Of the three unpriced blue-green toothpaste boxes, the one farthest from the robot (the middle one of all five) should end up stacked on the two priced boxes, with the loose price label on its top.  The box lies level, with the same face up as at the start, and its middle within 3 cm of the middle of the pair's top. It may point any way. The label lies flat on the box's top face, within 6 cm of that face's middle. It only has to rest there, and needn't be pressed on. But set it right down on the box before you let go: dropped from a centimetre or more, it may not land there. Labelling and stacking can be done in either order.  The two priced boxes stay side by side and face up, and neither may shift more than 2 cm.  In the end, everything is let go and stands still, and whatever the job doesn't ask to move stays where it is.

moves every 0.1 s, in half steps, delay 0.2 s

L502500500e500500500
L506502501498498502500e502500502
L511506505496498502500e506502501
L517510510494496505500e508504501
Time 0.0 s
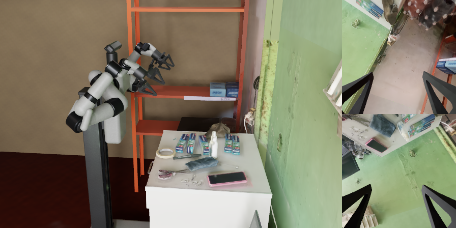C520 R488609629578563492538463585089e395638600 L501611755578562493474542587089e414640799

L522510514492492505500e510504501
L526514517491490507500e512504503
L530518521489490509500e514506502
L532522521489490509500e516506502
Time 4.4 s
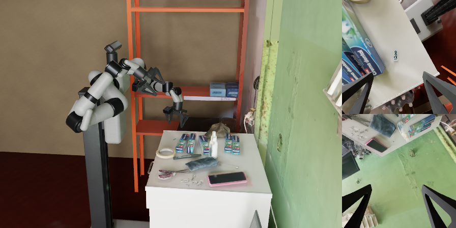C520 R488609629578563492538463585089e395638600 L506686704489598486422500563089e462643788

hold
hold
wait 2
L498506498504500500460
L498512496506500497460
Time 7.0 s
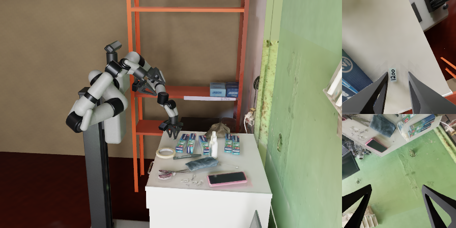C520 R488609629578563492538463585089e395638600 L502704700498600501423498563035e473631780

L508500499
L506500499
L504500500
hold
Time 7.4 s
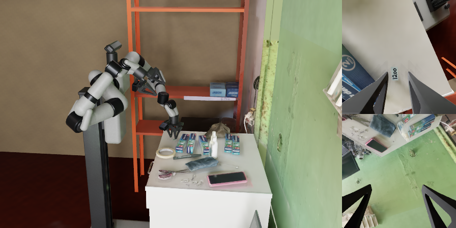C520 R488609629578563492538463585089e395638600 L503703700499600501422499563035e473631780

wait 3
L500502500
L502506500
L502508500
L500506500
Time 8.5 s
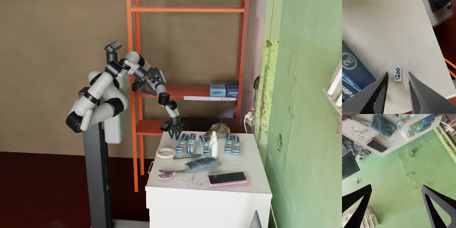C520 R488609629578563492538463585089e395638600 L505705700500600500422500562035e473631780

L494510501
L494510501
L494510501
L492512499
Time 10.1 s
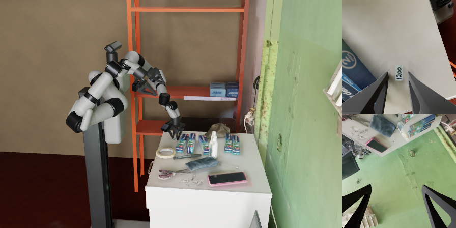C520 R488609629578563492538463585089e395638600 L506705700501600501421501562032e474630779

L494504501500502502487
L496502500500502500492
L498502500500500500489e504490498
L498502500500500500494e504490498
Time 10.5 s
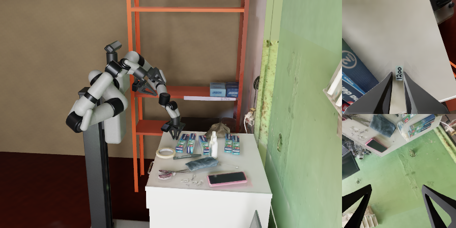C520 R488609629578563492538463585089e395638600 L506705700501600500421501562017e474630779

hold
hold
hold
hold
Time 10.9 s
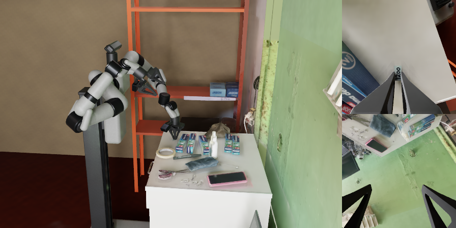C520 R488609629578563492538463585089e395638600 L505705700501600500422501562011e474628779

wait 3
L498488500
L496476500
L496436500500496502500
L496404500500490502500
L525412485500486500500
L549440471500486498500e533466466
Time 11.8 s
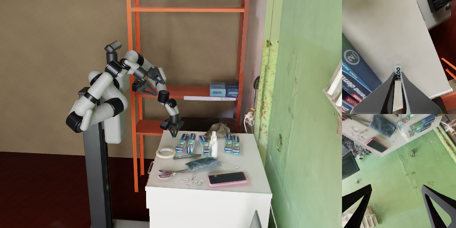C520 R488609629578563492538463585089e395638600 L504696700500600500420500559011e476625779

L543466467500488500500e534474460
L548476461500490498500
L556488456500492498500
L558498456500490502500
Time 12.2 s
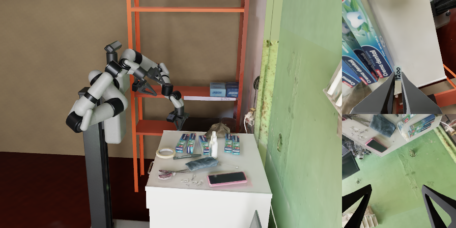C520 R488609629578563492538463585089e395638600 L512688696501600501415500552011e480620774

L553498454498490502500
L555496450498488502500e528494441
L551496452498490502500e526488439
L557496452498490498500
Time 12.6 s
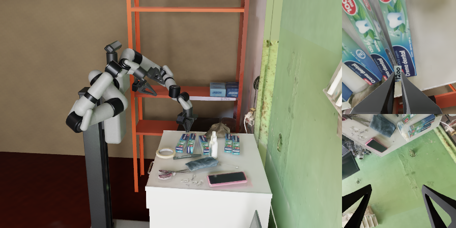C520 R488609629578563492538463585089e395638600 L524689688500600501411500545011e485622764

L551500454498492498500
L544504459498494500500
L525502469
L520504476498500500500e507492469
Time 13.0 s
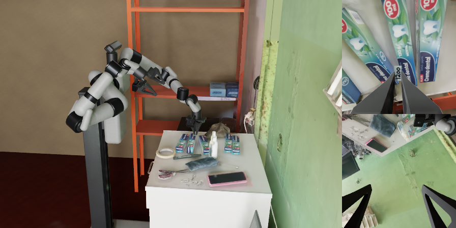C520 R488609629578563492538463585089e395638600 L535690681500600501407500537011e489622753

L518506482500498500500e507490471
L522504484
L514502480
L512502483
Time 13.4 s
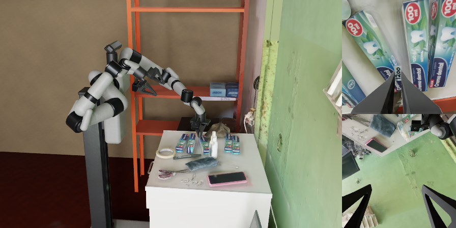C520 R488609629578563492538463585089e395638600 L540692677499600501406499534011e491622747

L513502487498500500500
L513502489
L513502489e502492484
L511502489e502490484
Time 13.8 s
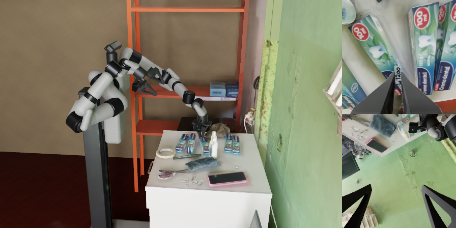C520 R488609629578563492538463585089e395638600 L542693675499600501406499534011e491622743

L507496491
L501494492
L497496494
L500496496
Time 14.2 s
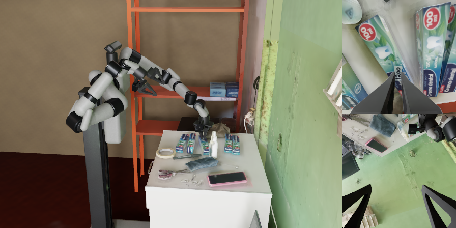C520 R488609629578563492538463585089e395638600 L544694674500600500406499534011e491621741

L500496496
hold
hold
hold
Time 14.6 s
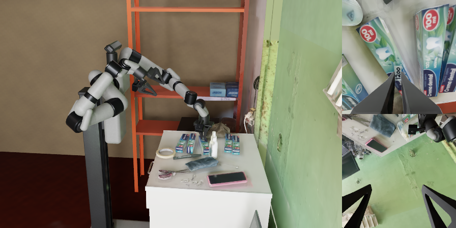C520 R488609629578563492538463585089e395638600 L544693673500600500406500534011e491621741

L500506498
L502512498
L502514500
L502516502
L502518502
L502514502
L502512502
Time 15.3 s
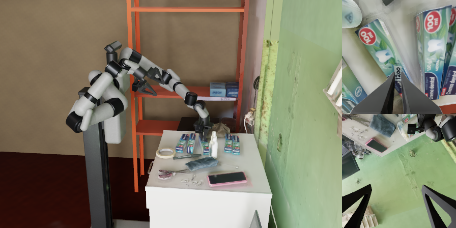C520 R488609629578563492538463585089e395638600 L544695673499600500406499535011e491622740

L504510502
L502510502
L502508502
L502510502
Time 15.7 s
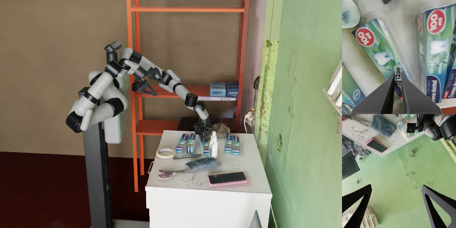C520 R488609629578563492538463585089e395638600 L544697673499600500406499535011e491623740

L502512502
L500500500
L500500500
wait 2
L500500500500500500508
L500500500500500500508
L500500502500500500520
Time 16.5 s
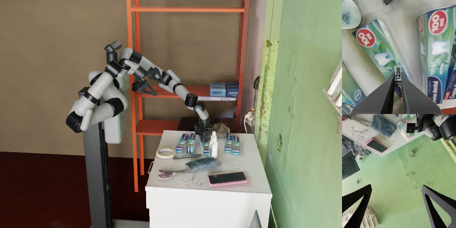C520 R488609629578563492538463585089e395638600 L544697672500600500406500535011e491623739

L500498502500500500516
L500498502500500500534
L500496502500500500527
L500494500490490501516
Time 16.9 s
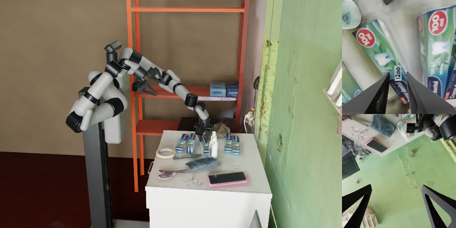C520 R488609629578563492538463585089e395638600 L544697672500600500406500535035e491623740

L502496500480480502500
L504502504474472505500
L503508508474472505500
L501506506474472505500
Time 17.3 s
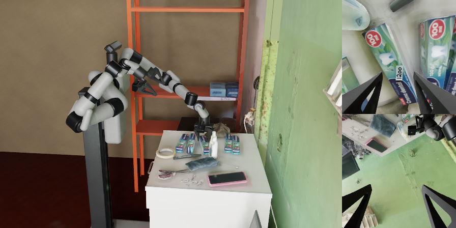C520 R488609629578563492538463585089e395638600 L545695671500600491404502527055e491626742

L500502504474474505500
L503504506474474505500
L503506506474472505500
L501510506474474505500
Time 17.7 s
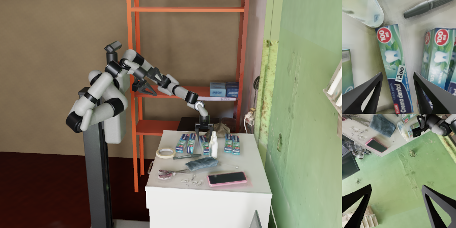C520 R488609629578563492538463585089e395638600 L545695671500595470400503507055e488634750

L498512504474478505500
L496520504480488502500
L497524506488494501500
L498520502490500501500
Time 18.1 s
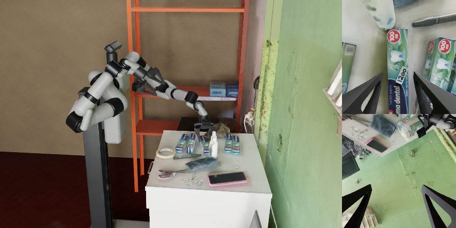C520 R488609629578563492538463585089e395638600 L546696671504590456400501493055e485642754

L502512498490500499500
L502512500492500499500
L500514500492498499500
L502512502492498499500
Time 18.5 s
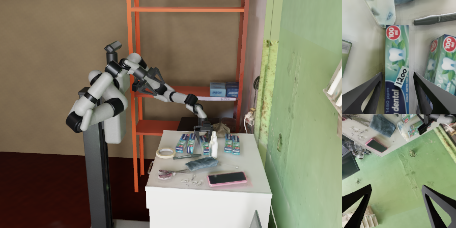C520 R488609629578563492538463585089e395638600 L545700672504587451400500492055e482647756

L502506502
hold
L502496500498500498472
L502496500498500498472
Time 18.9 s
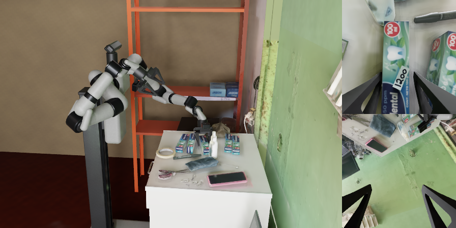C520 R488609629578563492538463585089e395638600 L545703672504585448400499492055e481649757

L502496502500500500483
hold
hold
hold
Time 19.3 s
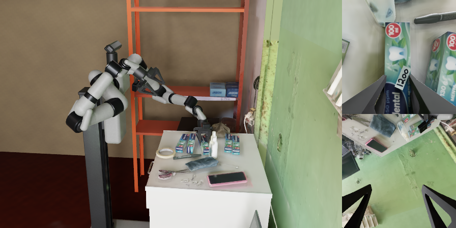C520 R488609629578563492538463585089e395638600 L545702672504585447400500492033e481649757

L500500500500500500506
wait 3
L500490500
L500478500
L500456500
L502438498
L510428503
L519428508500498498500
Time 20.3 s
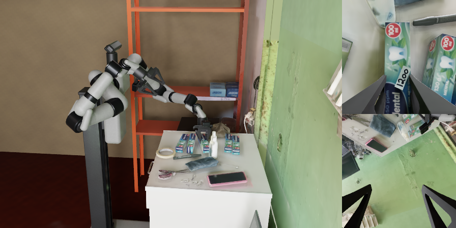C520 R488609629578563492538463585089e395638600 L545698672504585448400499491033e481647758

L544454515500488500500
L564478513500480500500
L551496509500484502500
L550498499500480500500
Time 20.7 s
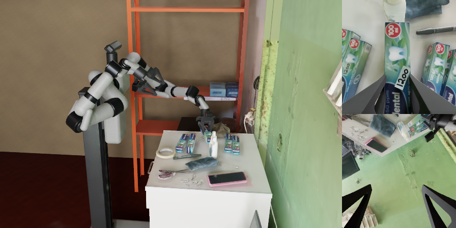C520 R488609629578563492538463585089e395638600 L553687675508585448401499484033e484642757

L566492495500474498500
L582490495500470496500
L578492494500474496500
L557492492502480496500
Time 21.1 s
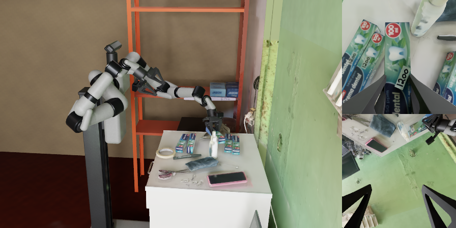C520 R488609629578563492538463585089e395638600 L563688676514585449405498470033e487642750

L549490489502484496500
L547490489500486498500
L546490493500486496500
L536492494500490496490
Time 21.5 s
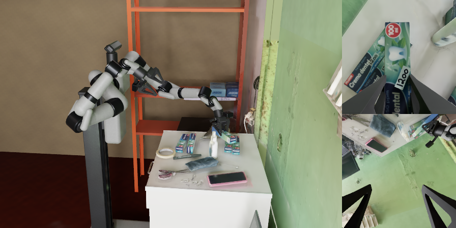C520 R488609629578563492538463585089e395638600 L574688676521585452410498456035e489639741

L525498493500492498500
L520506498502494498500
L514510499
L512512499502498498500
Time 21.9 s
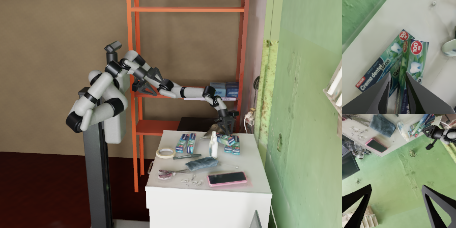C520 R488609629578563492538463585089e395638600 L581687675525585453413498450027e491635734

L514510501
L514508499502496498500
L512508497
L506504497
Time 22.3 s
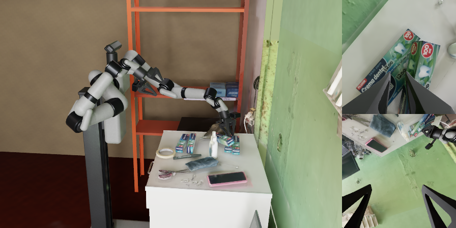C520 R488609629578563492538463585089e395638600 L583690675526585454415499448027e492634731

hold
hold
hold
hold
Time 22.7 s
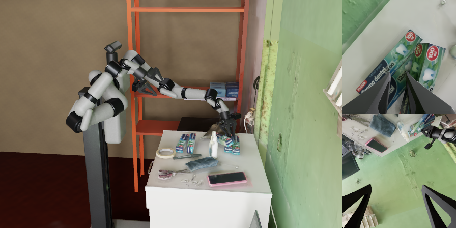C520 R488609629578563492538463585089e395638600 L584690675527585454415499447027e492633729

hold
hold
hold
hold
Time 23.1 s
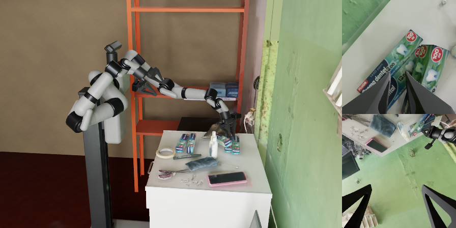C520 R488609629578563492538463585089e395638600 L584690675527585455415499447027e492633729

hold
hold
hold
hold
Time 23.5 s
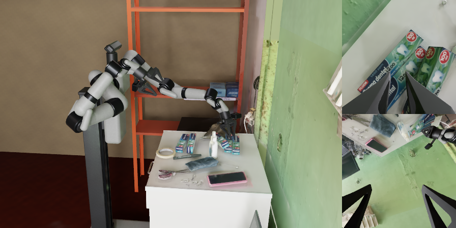C520 R488609629578563492538463585089e395638600 L584690675528585455415500447027e492633729

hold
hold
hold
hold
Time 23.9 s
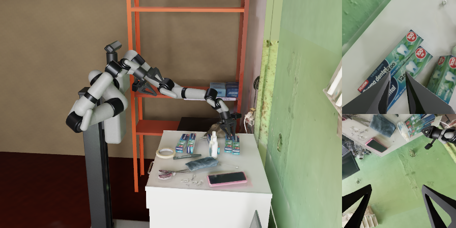C520 R488609629578563492538463585089e395638600 L584690675528585455415500447027e492633729

L486502498500506500505
L471504495500514500505
L443512496498526504511
L424524504501532506509
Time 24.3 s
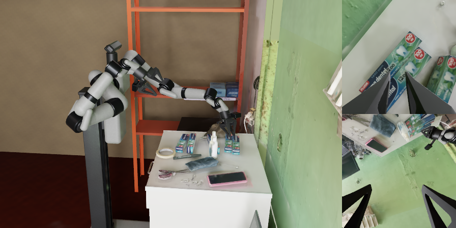C520 R488609629578563492538463585089e395638600 L583689674528584454413502450028e491634731

L424526508501530506512
L437522509501526506508
L448514506500522504505
L468508499498514502500
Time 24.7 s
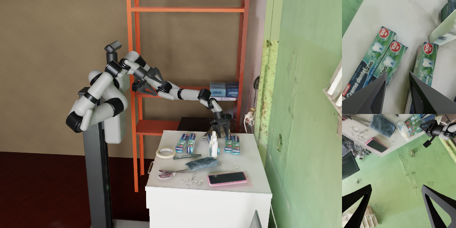C520 R488609629578563492538463585089e395638600 L570691673517585450405502470043e489640743

L472508497498512504508
L470510497498514504508
L469508495498514504506
L474508497498510504500
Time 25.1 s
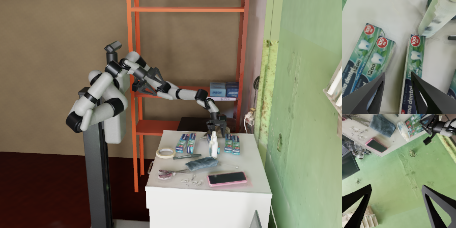C520 R488609629578563492538463585089e395638600 L565691673513585449403502478048e487641747

L475508497500510504500
L474506497498510504500
L475506497498510504500
L478506498498510504500
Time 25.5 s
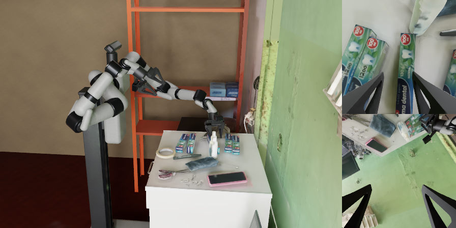C520 R488609629578563492538463585089e395638600 L562692673510585448401502484051e487642750

L480508498500506504500
L488504497
L492504497
L492506499
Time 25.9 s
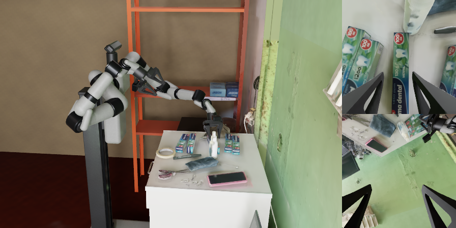C520 R488609629578563492538463585089e395638600 L559692673508585448401502488051e486642751

L492506501
L492506501
L494504499
L496504500
hold
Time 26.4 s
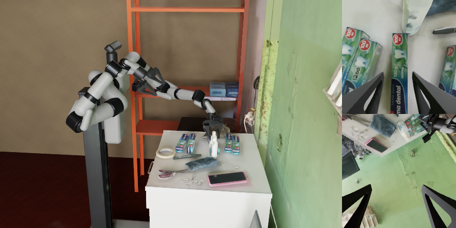C520 R488609629578563492538463585089e395638600 L559692672507585448401501489051e486642751

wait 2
L498510502500502500500
L496518504
L497524506500504500500
L499520508
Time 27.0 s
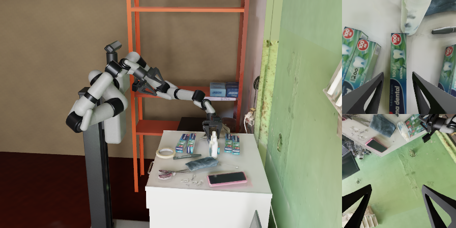C520 R488609629578563492538463585089e395638600 L558693672506585447401500489051e486642752

L501516506
L502514504
L504516502
L506516501
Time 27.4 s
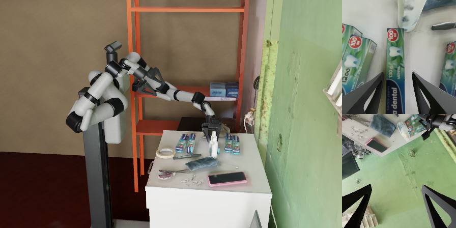C520 R488609629578563492538463585089e395638600 L557697673504585447400499491051e485643752

L504510502
L506502499
L506498499500500496470
L506498499500500496470
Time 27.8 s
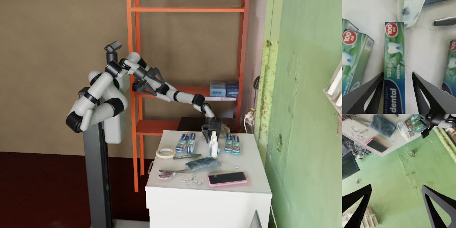C520 R488609629578563492538463585089e395638600 L557699674504585447400498491051e485644752

L506498499500500496481
L506498499500500496491
L506498499500500498491
L504500502500500498491
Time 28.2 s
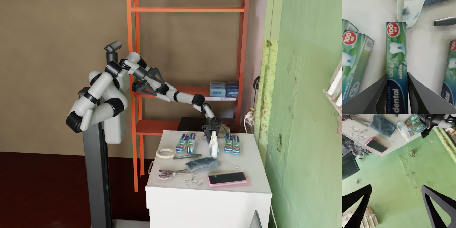C520 R488609629578563492538463585089e395638600 L557700674504585447400499491031e485644752

L504498500
hold
hold
hold
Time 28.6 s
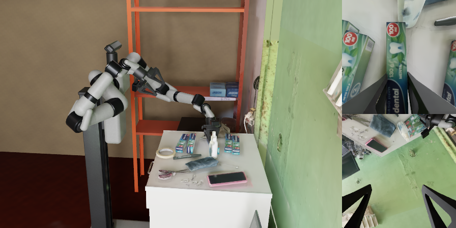C520 R488609629578563492538463585089e395638600 L557700673504585447400500491031e485644752

L500490500
L500478500
L500482500
L500486498
L498494498
L498494498
L498494498
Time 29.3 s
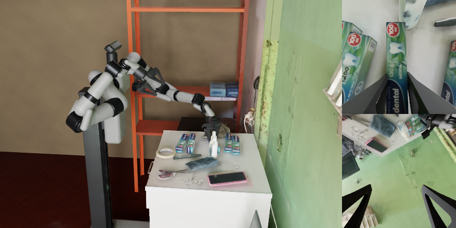C520 R488609629578563492538463585089e395638600 L558698674505585447400501491031e485644752

L498494498
L498494498
L498496498
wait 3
L488500499500500516490
